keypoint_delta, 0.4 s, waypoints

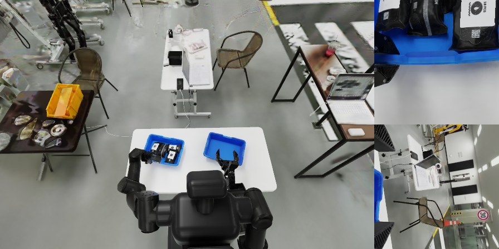R 243 1245 603, 3 12 99, 99 15 -5, 103. L -329 1486 619, 6 98 20, -28 21 -94, 15. Camera 1540, -2 84 54, 100 2 0

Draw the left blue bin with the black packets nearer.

L511489486503498513494504487
